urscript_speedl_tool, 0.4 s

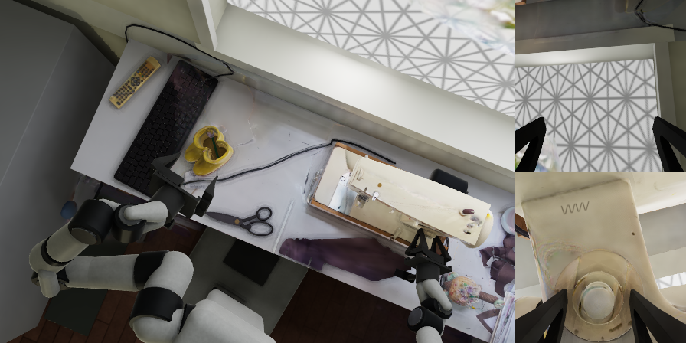R 467 1173 -70, 23 47 85, -89 -26 38, 50. L -123 900 86, 42 62 66, -85 0 53, 89. Camera 1349, 1 100 9, 100 -1 0

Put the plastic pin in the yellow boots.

speedl(in_tool([0.062, 0.015, -0.064, 0.14, 0.10, 0.01]), a=5) # right
rq_move(173) # right
speedl(in_tool([0.000, 0.000, 0.000, 0.00, 0.00, 0.00]), a=5) # left
rq_move(2) # left
